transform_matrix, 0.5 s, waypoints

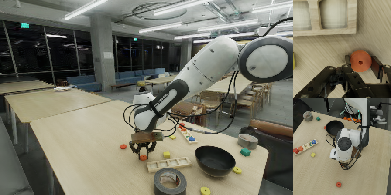R 658 120 12, 0 0 -100, 61 79 0, 36. Camera 189 554 508, 69 -68 -26, -71 -71 -1
matrix: -0.792 0.610 0.002 0.658 0.610 0.792 -0.002 0.120 -0.003 -0.001 -1.000 0.012; gripper: 0.036

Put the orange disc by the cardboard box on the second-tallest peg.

matrix: -0.793 0.609 0.003 0.657 0.609 0.793 -0.005 0.117 -0.005 -0.003 -1.000 0.048; gripper: 0.020
